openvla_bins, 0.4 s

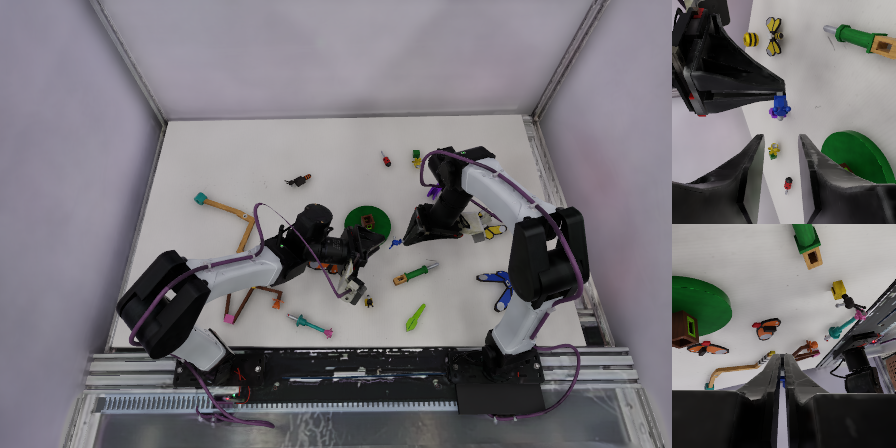R 172 38 940, -27 66 70, 6 74 -67, 4. L 93 46 908, 94 14 32, -33 68 66, 25. Camera 968, -3 -48 -88

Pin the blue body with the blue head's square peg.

128 128 128 128 127 128 0 128 128 128 128 128 128 75
